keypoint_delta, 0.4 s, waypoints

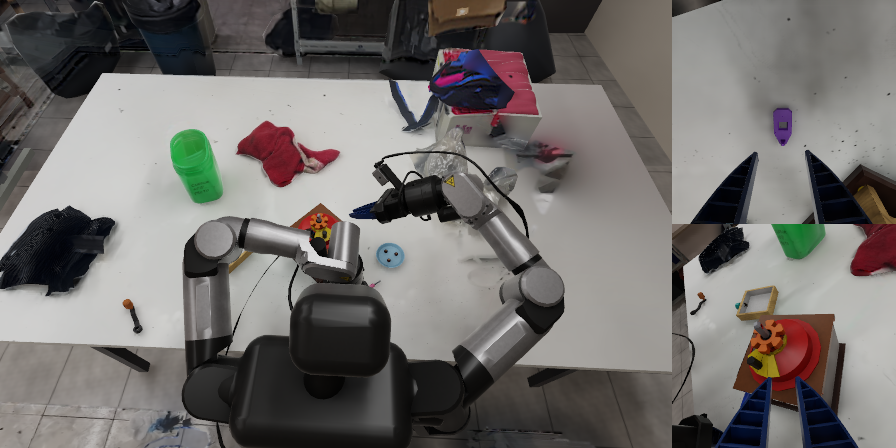R 52 824 578, -82 55 17, 43 39 81, 20. L 25 987 398, 4 100 0, -97 4 25, 40. Camera 1051, 0 83 55, 100 0 0

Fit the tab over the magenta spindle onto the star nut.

R502501500496494497499498504 L505550500498498500489501498
